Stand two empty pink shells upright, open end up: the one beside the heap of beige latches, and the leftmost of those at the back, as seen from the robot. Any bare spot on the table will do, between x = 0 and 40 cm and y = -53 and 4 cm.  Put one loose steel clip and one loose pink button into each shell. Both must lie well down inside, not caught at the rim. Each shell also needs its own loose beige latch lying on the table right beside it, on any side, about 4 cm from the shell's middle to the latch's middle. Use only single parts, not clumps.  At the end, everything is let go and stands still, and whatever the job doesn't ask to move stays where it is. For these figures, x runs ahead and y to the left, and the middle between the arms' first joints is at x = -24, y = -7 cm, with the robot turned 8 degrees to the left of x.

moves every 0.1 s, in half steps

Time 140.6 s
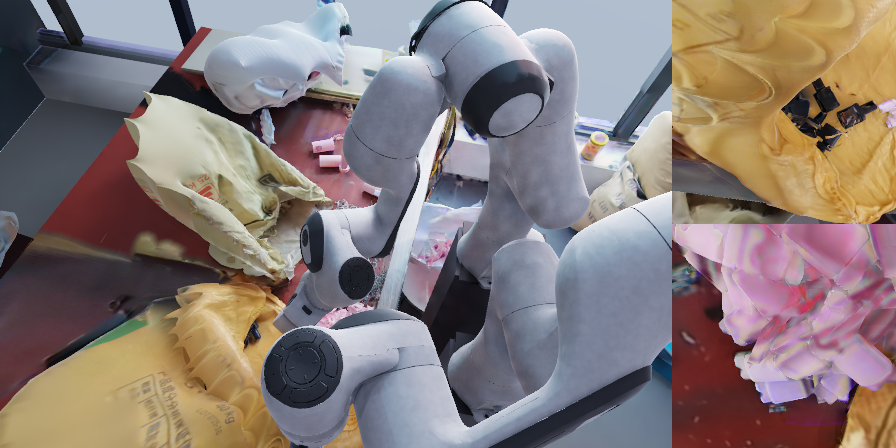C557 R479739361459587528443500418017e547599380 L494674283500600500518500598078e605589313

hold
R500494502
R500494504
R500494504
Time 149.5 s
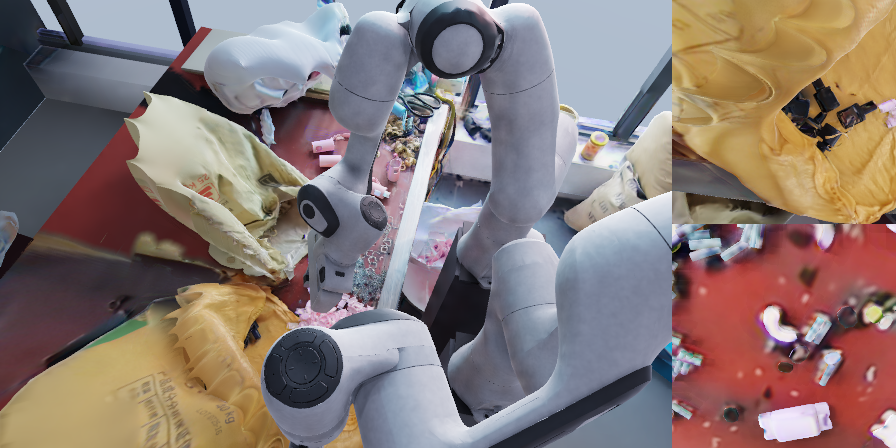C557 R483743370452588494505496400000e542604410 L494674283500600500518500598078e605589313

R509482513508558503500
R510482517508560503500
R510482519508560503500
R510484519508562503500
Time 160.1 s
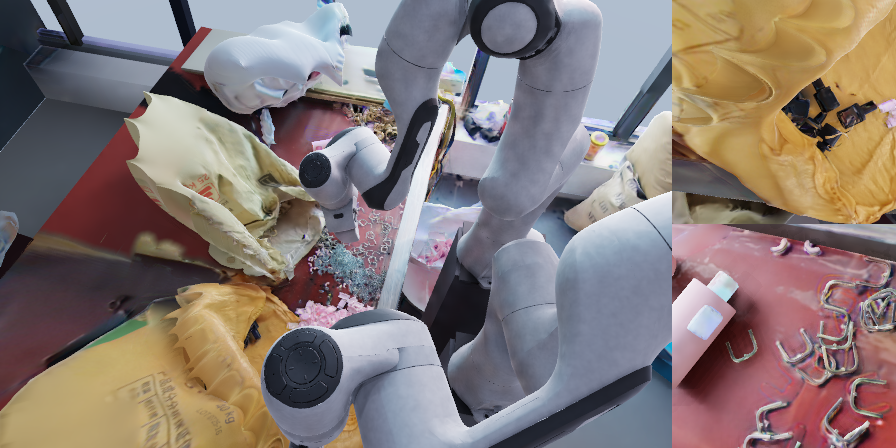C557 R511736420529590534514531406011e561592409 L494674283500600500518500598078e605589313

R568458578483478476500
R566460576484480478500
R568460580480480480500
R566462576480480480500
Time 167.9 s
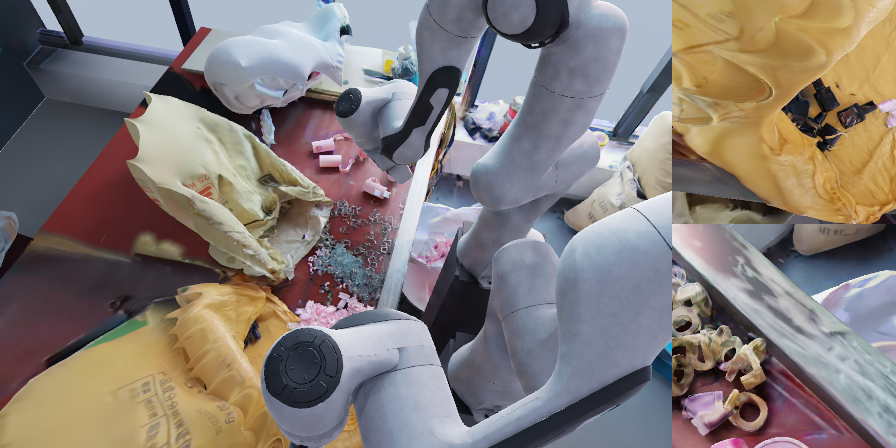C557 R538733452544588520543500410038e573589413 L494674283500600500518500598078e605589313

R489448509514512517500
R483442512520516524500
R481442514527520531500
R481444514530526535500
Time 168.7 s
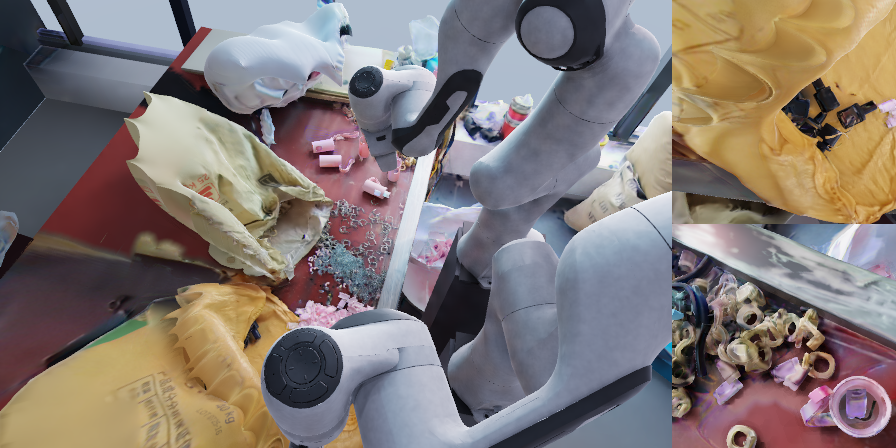C557 R530719458520593532516529406038e582585396 L494674283500600500518500598078e605589313

R473436529506534538500
R469434527498536538500
R466434525487536533500
R462434522479534528500
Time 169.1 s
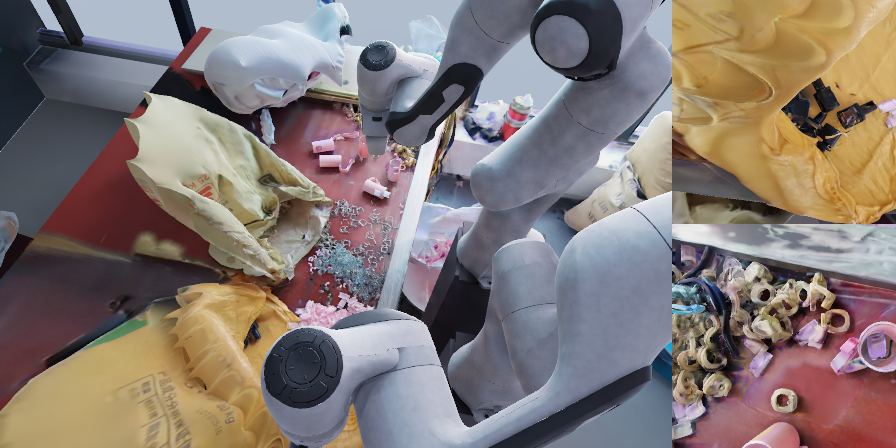C557 R526710463507596528491529405038e586584392 L494674283500600500518500598078e605589313

R458436520470530523500
R458438518463530516500
R457442516457528510500
R457444514452526507500e506500540
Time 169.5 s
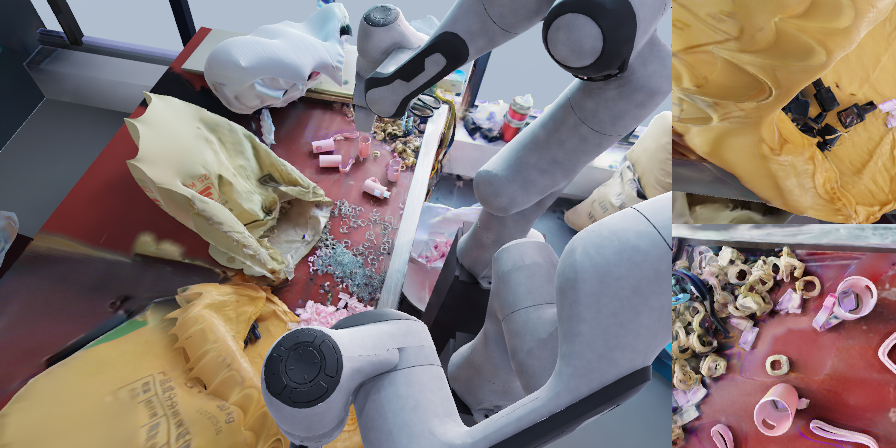C557 R522701467501599513471513405038e589584391 L494674283500600500518500598078e605589313

R464462506464516504500e502500536
R470480499474506503500
R477498492484500500500
R483506488486496497500
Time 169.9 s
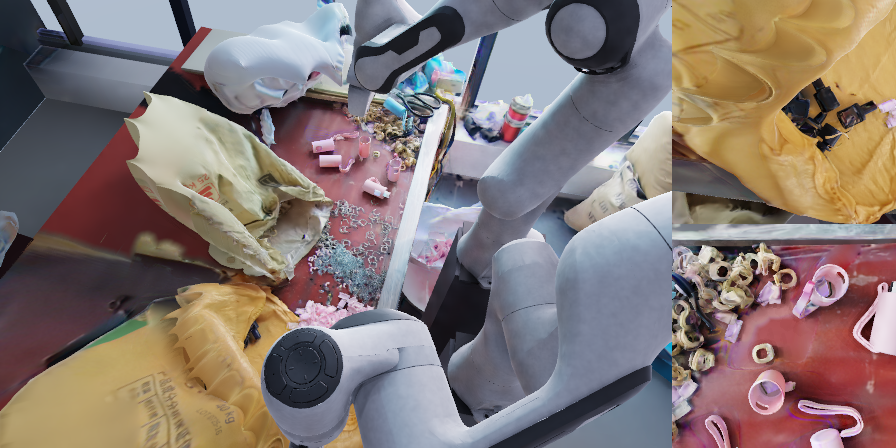C557 R520697469499600505465504407038e590584394 L494674283500600500518500598078e605589313

R485506487488496497500
R485502489490496499500
R485500493492496499500
R490500497
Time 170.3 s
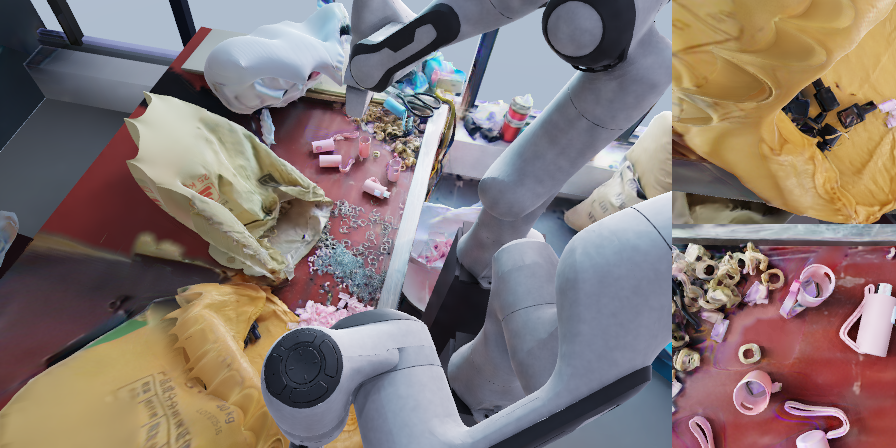C557 R518698467500600501466501406038e589584395 L494674283500600500518500598078e605589313

R496500500
hold
hold
hold
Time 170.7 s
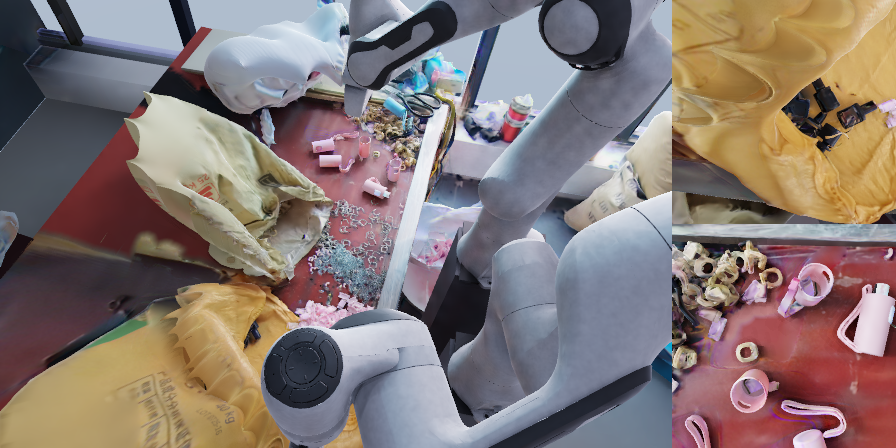C557 R518698467500600499467499406038e589584396 L494674283500600500518500598078e605589313

hold
hold
hold
hold
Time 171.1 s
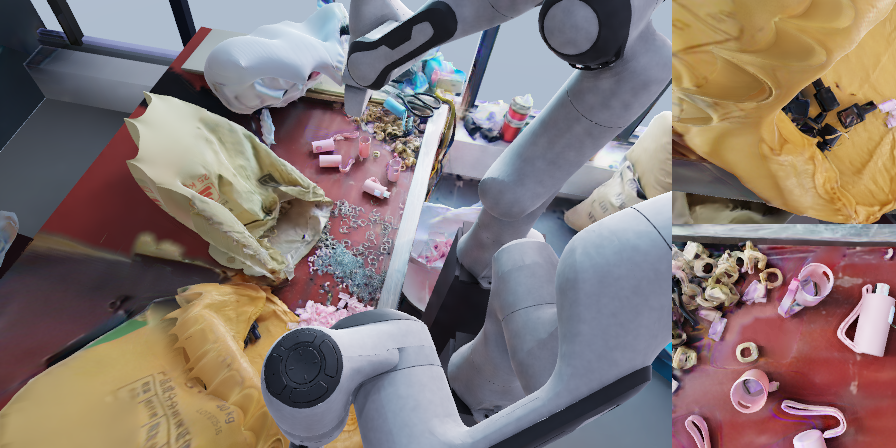C557 R518698467500600499467499406038e589584396 L494674283500600500518500598078e605589313

hold
hold
hold
hold
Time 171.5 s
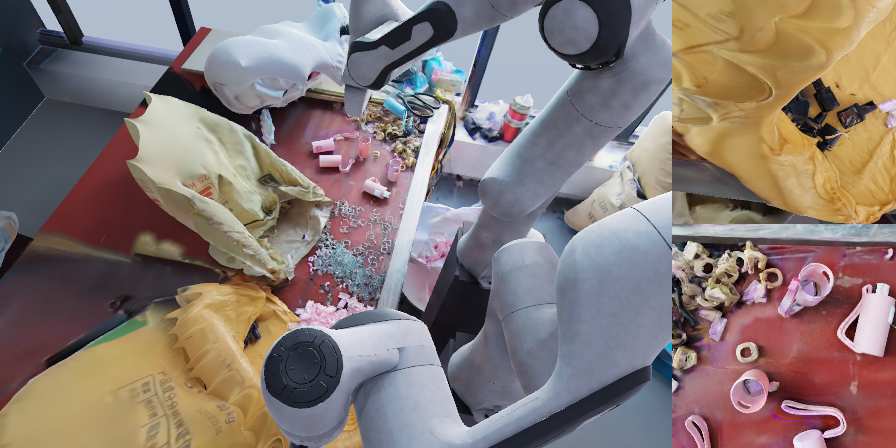C557 R518698467500600499467499406038e589584396 L494674283500600500518500598078e605589313

hold
hold
hold
hold
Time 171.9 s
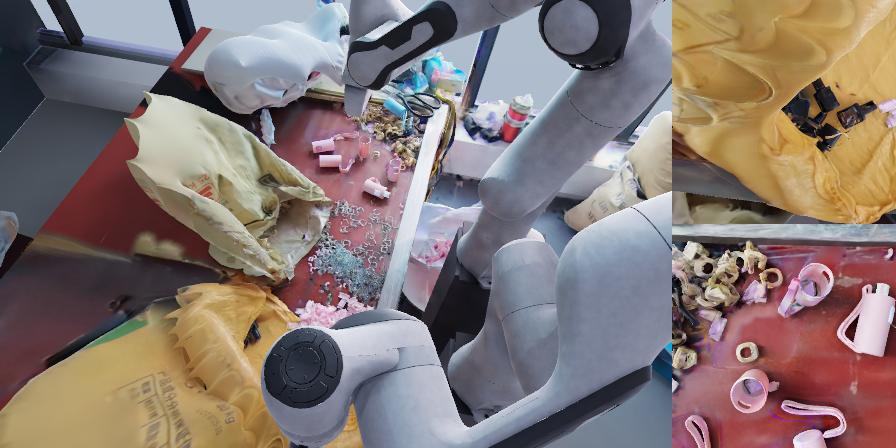C557 R518698467500600499467499406038e589584396 L494674283500600500518500598078e605589313

done
